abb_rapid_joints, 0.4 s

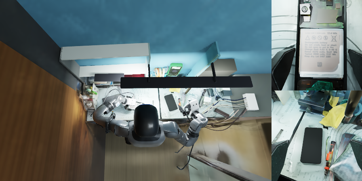R joints 14 -37 -69 -47 15 77 82, 163 -278 190, 74 32 -59, 35 -93 -6, 82. L joints -46 69 -60 -16 -20 17 -49, 193 82 22, -13 -55 -82, -98 22 1, 73. Camera -12 49 1082, 30 0 -96, -2 -100 -1
T_ROB_R: MoveAbsJ [13.9,-36.7,-69.3,-47.4,15.1,76.6,82.0], vmax, fine, tool0;
T_ROB_R: g_MoveTo 81.8;
T_ROB_L: MoveAbsJ [-45.9,68.8,-60.4,-16.4,-20.0,17.2,-49.4], vmax, fine, tool0;
T_ROB_L: g_MoveTo 73.1;

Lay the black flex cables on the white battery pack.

T_ROB_L: MoveAbsJ [-56.9,61.2,-64.1,-16.1,-14.4,18.5,-60.3], vmax, fine, tool0;
T_ROB_L: g_MoveTo 73.6;
